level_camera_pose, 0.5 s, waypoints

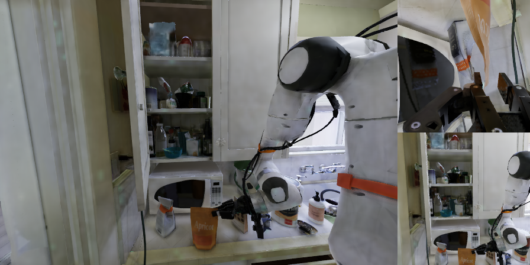R 71 421 529, -91 37 20, -29 -20 -93, 23. Camera 593, 0 11 99, 100 1 0
R518605382409537520471480407023

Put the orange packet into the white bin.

R518605382409538519472480406000
